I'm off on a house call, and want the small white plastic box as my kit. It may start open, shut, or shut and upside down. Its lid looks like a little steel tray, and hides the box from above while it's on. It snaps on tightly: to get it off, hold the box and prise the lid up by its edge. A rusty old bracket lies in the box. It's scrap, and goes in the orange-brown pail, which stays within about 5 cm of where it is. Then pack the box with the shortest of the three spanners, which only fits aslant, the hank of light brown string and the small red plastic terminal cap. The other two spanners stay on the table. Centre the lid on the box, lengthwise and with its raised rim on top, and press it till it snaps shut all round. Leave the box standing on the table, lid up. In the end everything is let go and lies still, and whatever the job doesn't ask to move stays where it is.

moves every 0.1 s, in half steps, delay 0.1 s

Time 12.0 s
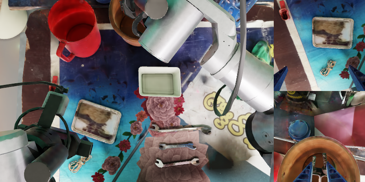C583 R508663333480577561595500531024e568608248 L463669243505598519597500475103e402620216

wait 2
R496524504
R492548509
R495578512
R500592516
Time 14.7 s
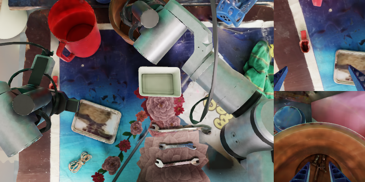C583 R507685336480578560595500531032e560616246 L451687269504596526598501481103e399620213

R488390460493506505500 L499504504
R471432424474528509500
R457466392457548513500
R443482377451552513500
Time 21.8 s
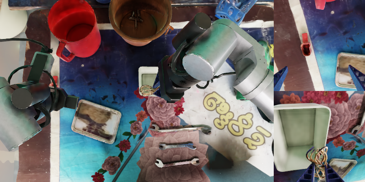C583 R523691273477596482507483402017e587619239 L450688270504596526598501481103e399620213

R511496518499506501490
R503500505
hold
hold
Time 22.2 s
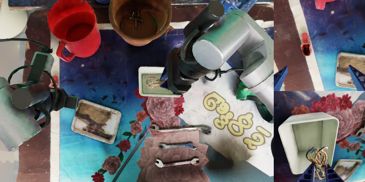C583 R526690277477596483503483402017e587619239 L450688270504596526598501481103e399620213

hold
R500518500
R501538501500498503490
R503558500
R503568497
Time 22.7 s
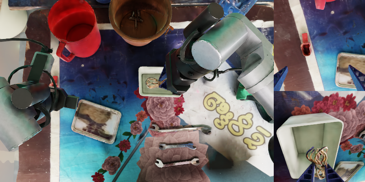C583 R525695277475595483504483402017e586621238 L450688270504596526598501481103e399620213

R502566494
R502562494
R503546497
R503532497
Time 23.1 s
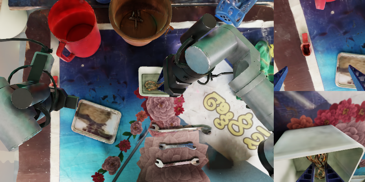C583 R525707276475595482504483402017e583626237 L450688270504596526598501481103e399620213

R503516500
R501506499
hold
hold
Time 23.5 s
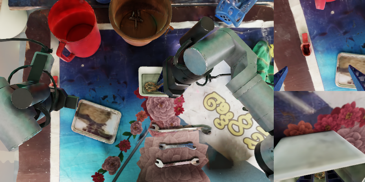C583 R526710276475595482504482402017e582627237 L450688270504596526598501481103e399621212

R503502500501500499514 L481522510515494498460
R503502500501500499508 L460542521531486495460
L455548511527486494460
L465542506524490494474
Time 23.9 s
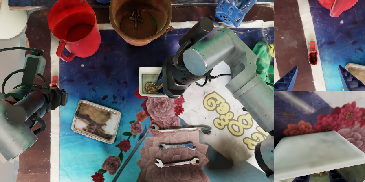C583 R525710276475595482504483402025e583627237 L445693274504592540599501488064e395623206

R501480501 L480524504513494498487
R503460503 L496510496
R499434507 L500498500
R498416509
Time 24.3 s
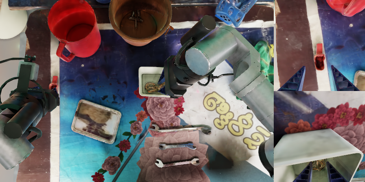C583 R527705276476595482503482402025e584625237 L442697275504588547600500491045e393625199

R498432509
R498454506
R499478501
R497490503
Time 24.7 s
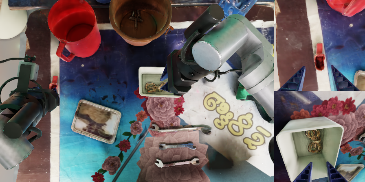C583 R527694277476595482504483402025e587621238 L442697275504588547600500491045e393625199

R497496500
R497496500
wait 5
L502522507500502500500
L505544512499506499500
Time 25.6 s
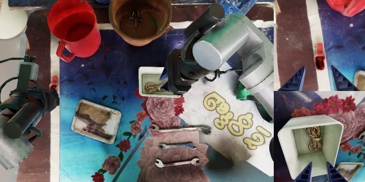C583 R526693277476595483504483402025e587620238 L442698275504588547600500491045e393625200

L505558507
L500560503
L500548497
L498534496
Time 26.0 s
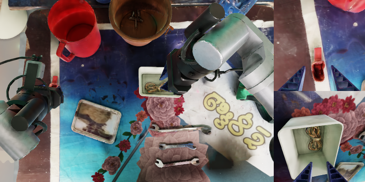C583 R526693277476595483504483402025e587620238 L443707277506588547599500489045e395629200

L499518499
L500510497
L500506497
L500504497
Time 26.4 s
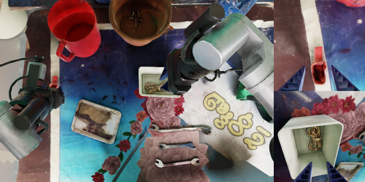C583 R526693277476595483504483402025e587620238 L443710277506588547599500489045e396631200

L500504497
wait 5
R508502475504500498500 L500500500500500500460
R517502451 L500500500500500500460
R528508408507498501500 L500500500500500500470
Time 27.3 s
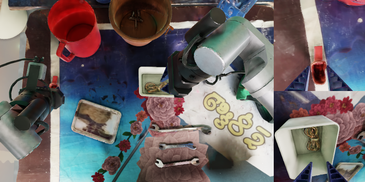C583 R527693274476596484503484401025e591620236 L443711277506588547599500489027e396631199

R537508383511498502500 L500500500500500500476
R539512369511494499500 L500500500500500500476
R535512373511494499500 L500500500500500500476
R535520373511496502500e571486405 L500490500
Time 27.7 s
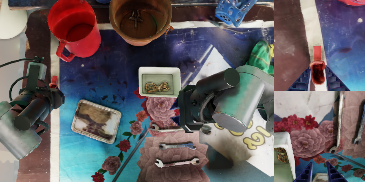C583 R535694252476597492503493400025e609618221 L443711277506588547599500489025e396631200

R533526375511498502500e561484401 L500480500
R522520405 L511454502501504501490
R513512437501498501500 L522432506501508501490
R507508474 L566442510504530501490
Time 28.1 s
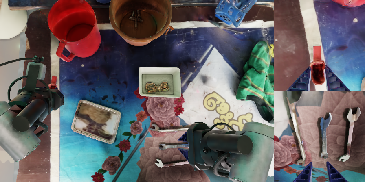C583 R541698231476597499504500400025e620615205 L444705276506589546599500487025e396629201

R501504487 L603464513506552502490
L627478508504560501490
L624478511506558502490e547516550
L622478509504558504490e556516552
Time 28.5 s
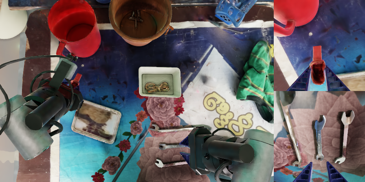C583 R542699229476597499504500400025e621614203 L465698278521588543587503452025e401628209

L622480509504556504490
L620478512506556505490
L621480511504558504490
L621478514504558504490
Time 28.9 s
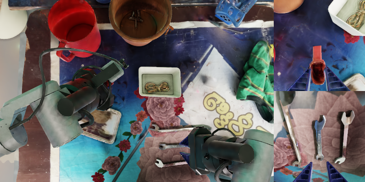C583 R542699229476597499505500400025e621614203 L492694278536587533558507419025e414629221

L618480514504556504490
L614480513506554502490e598490544
L606482513504550504490e600488535
L573488511502532504490
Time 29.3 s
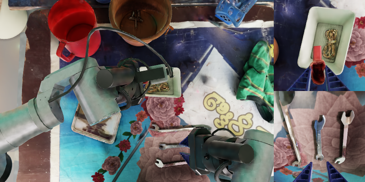C583 R542699229476597499505500400025e621614203 L517691280545587518518511402025e432626231

L543488512501518501490
L516496506501508501490
L504496504
hold
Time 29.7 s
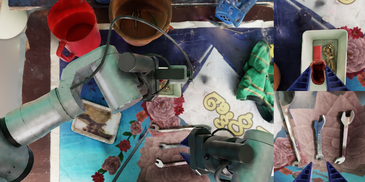C583 R542699229476597499505500400025e621614203 L526690281546588513505512401025e442625234

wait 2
L500524497
L504550493499500499490
L502574494
L499580504
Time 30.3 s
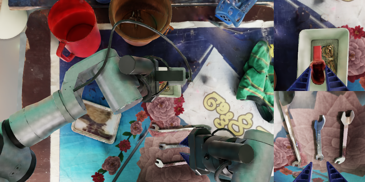C583 R542699229476597499505500400025e621614203 L526696281547587513505512401025e443627233

L495564506
L496544504
L500520503
L499508499
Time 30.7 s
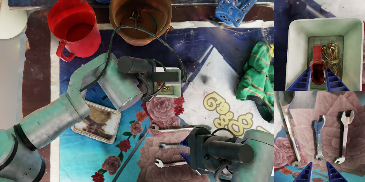C583 R542699229476597499505500400025e621614203 L526707282547588513505512401025e447631231

hold
hold
R497522500500496500500 L501500499501502499514
R494542500499492501500 L501500499501502499507
R497552500499494501500
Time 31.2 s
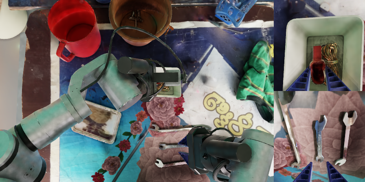C583 R541702229475597499507500400025e620616203 L526708282547587513504512401029e447631231

R501554501
R501544499 L500472497
R501530499 L501446493
R503514500 L505420491
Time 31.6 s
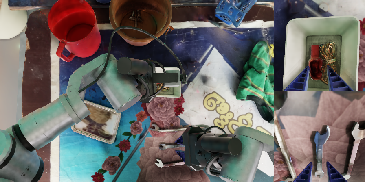C583 R541711229475597498509500400025e618622203 L526705281547588513505512401031e445630231

R503506500 L509408490
L507446495
L501492501
L494508500
